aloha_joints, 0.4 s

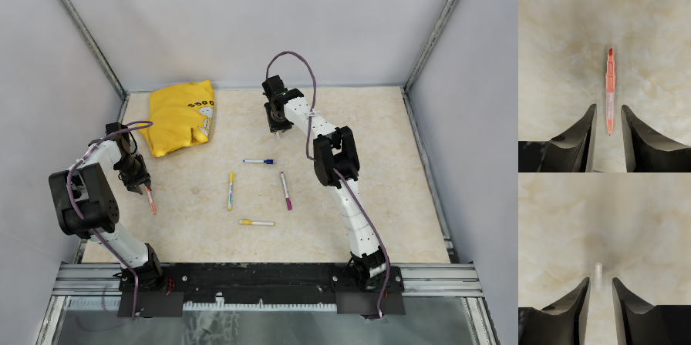R joints 26 143 129 -47 8 11, 520 -68 35, 47 9 -88, 20 -98 1, 23. L joints 15 96 62 -45 -2 -9, 286 381 39, 16 7 -98, 41 -91 0, 23. Camera -186 -51 941, 50 5 -86, 1 -100 -5
[0.266, 1.677, 1.076, -0.785, -0.030, -0.165, 0.26, 0.462, 2.502, 2.256, -0.824, 0.145, 0.200, 0.26]

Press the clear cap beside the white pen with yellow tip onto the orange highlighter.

[0.263, 1.708, 1.009, -0.697, -0.028, -0.160, 0.27, 0.464, 2.521, 2.219, -0.761, 0.146, 0.208, 0.27]
